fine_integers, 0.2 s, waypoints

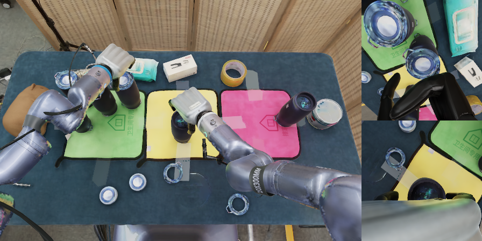R 482 -18 201, -15 23 -96, 81 58 1, 77, tips -10 84 131, -20 147 143, -27 81 91, -40 84 74, -56 80 64. L 621 180 208, -5 -14 -99, 93 -36 0, 79, tips 21 79 134, 33 144 144, 34 79 85, 49 83 74, 61 81 59. Camera 229 -18 865, 35 1 -94, 3 -100 0
48179,-1787,20076,-13210,-25767,-1961,7711,-1049,8445,13106,-1966,14700,14278,-2655,8106,9064,-3992,8356,7438,-5593,7962,6446,62139,18041,20788,25146,17299,-1847,7872,2094,7939,13369,3339,14446,14396,3390,7884,8489,4889,8261,7444,6111,8134,5898

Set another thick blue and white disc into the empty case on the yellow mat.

44469,-1074,20132,-13308,-25369,-1994,8433,-1034,8527,13041,-1968,14684,14280,-2655,8106,9064,-3991,8356,7438,-5593,7961,6446,59671,16421,20989,25637,16515,-2237,8619,2088,7974,13344,3347,14409,14397,3390,7884,8489,4889,8261,7444,6111,8134,5898
